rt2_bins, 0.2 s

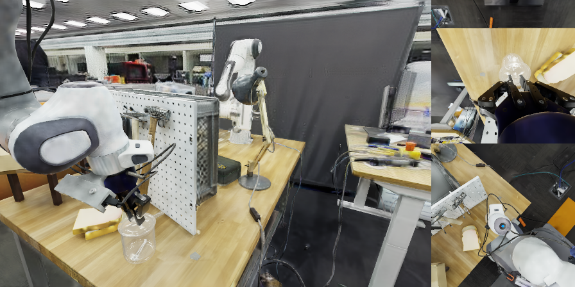R 458 -70 117, 24 0 -97, -1 100 0, 26. Camera 150 -471 467, 83 46 -30, 49 -87 3

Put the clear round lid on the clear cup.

0 128 128 128 128 127 128 104
